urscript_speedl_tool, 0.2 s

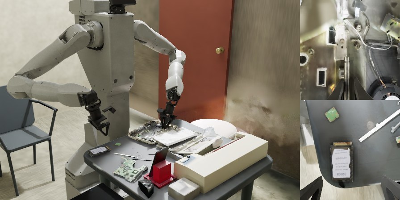R -255 753 1585, 22 96 18, 55 3 -83, 80. L 88 873 1892, -30 87 -40, -80 0 60, 14. Camera 894, 0 34 94, 100 0 0

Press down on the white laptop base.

speedl(in_tool([0.000, 0.000, 0.000, 0.00, 0.00, 0.00]), a=5) # right
rq_move(27) # right
speedl(in_tool([0.056, 0.002, -0.119, 0.01, -0.02, 0.02]), a=5) # left
rq_move(104) # left
